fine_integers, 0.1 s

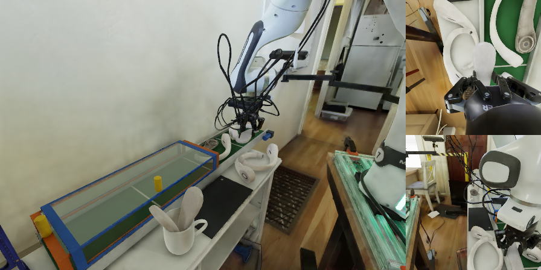R 429 -330 120, -2 -1 -100, 93 -36 -2, 49. Camera 318 571 514, 33 -85 -42, -93 -36 0
42887,-32962,12036,-25816,-17764,352,4855

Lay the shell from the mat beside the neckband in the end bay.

43960,-42646,11714,-25132,-18285,720,882
